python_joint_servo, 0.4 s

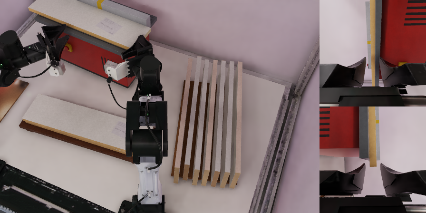R joints 18 97 49 48 -25 -89, 467 -114 239, 73 68 0, 0 0 100, 44. L joints -15 89 40 48 28 90, 435 144 240, 74 -68 0, 0 -1 -100, 40. Camera -309 -439 1073, 55 18 -82, 31 -95 0
right.servo_j([0.306, 1.701, 0.861, 0.844, -0.437, -1.562])
right.gripper.move(0.044)
left.servo_j([-0.264, 1.559, 0.702, 0.842, 0.486, 1.575])
left.gripper.move(0.040)

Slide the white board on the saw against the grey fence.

right.servo_j([0.306, 1.690, 0.861, 0.826, -0.443, -1.566])
